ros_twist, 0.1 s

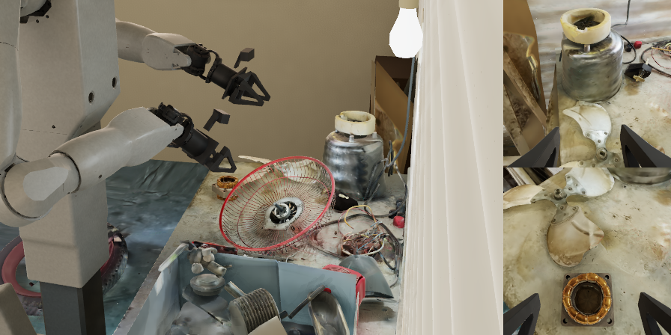R 384 127 96, 47 57 -67, 76 -65 -2, 80. L 430 322 204, 91 -7 -42, -9 -100 -2, 49. Camera 990 -1649 891, -26 88 -39, 96 29 0

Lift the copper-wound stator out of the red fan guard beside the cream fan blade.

right_twist: {linear: {x: 0.004, y: -0.015, z: 0.034}, angular: {x: 0.00, y: -0.05, z: -0.04}}
right_gripper: {position: 0.082}
left_twist: {linear: {x: 0.000, y: 0.000, z: 0.000}, angular: {x: 0.00, y: 0.00, z: 0.00}}
left_gripper: {position: 0.050}
